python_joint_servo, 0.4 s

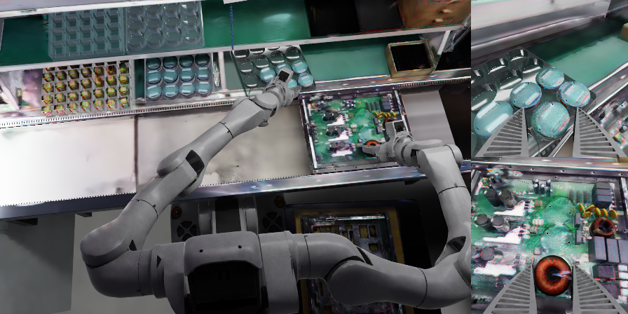R joints -128 -70 47 -103 66 -54 12, 374 -548 30, 42 4 -91, 9 -100 0, 57. L joints 22 -16 60 -46 -49 36 23, 650 -278 50, 61 -41 -67, -56 -83 0, 75. Camera -28 -30 1252, 32 -2 -95, -10 -100 -2
right.servo_j([-2.236, -1.217, 0.814, -1.803, 1.148, -0.950, 0.207])
right.gripper.move(0.057)
left.servo_j([0.376, -0.277, 1.055, -0.803, -0.856, 0.631, 0.395])
left.gripper.move(0.075)

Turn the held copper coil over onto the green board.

right.servo_j([-2.230, -1.217, 0.805, -1.799, 1.148, -0.942, 0.206])
right.gripper.move(0.051)
left.servo_j([0.375, -0.280, 1.058, -0.790, -0.853, 0.619, 0.385])
left.gripper.move(0.077)
